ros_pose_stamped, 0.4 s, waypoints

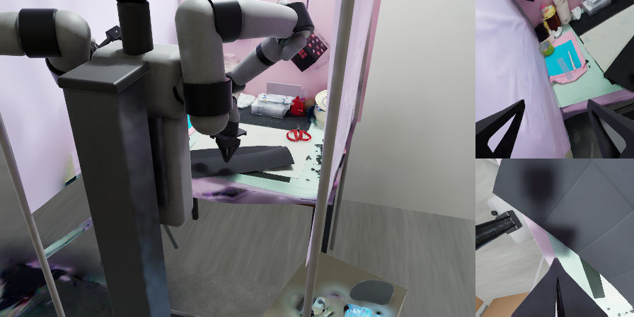R 302 -75 63, -9 6 -99, 91 -40 -11, 0. L 276 266 315, 78 2 -63, -30 -87 -40, 89. Camera -730 -434 720, 82 26 -52, 30 -95 0
right_pose: {position: {x: 0.3021, y: -0.0746, z: 0.0628}, orientation: {x: -0.835, y: -0.547, z: 0.019, w: 0.051}}
right_gripper: {position: 0.0000}
left_pose: {position: {x: 0.2763, y: 0.2657, z: 0.3153}, orientation: {x: -0.873, y: 0.229, z: -0.413, w: 0.121}}
left_gripper: {position: 0.0889}

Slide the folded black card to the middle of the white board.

right_pose: {position: {x: 0.2911, y: -0.0764, z: 0.0423}, orientation: {x: -0.828, y: -0.556, z: 0.032, w: 0.060}}
